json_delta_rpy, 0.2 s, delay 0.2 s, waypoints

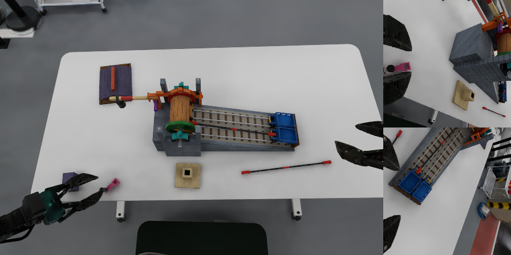R 396 -368 222, 60 43 -67, 58 -82 0, 71. L 290 305 77, 53 -65 -55, -83 -53 -19, 35. Camera 146 -4 860, 39 4 -92, 2 -100 -4

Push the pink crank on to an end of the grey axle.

{"right": {"position": {"x": -0.2, "y": 0.1, "z": -0.5}, "rotation": {"roll": 0.0, "pitch": 0.1, "yaw": 0.0}, "grip": 0.76}, "left": {"position": {"x": -7.4, "y": 1.5, "z": -19.0}, "rotation": {"roll": -4.6, "pitch": 7.5, "yaw": 6.8}, "grip": 0.38}}
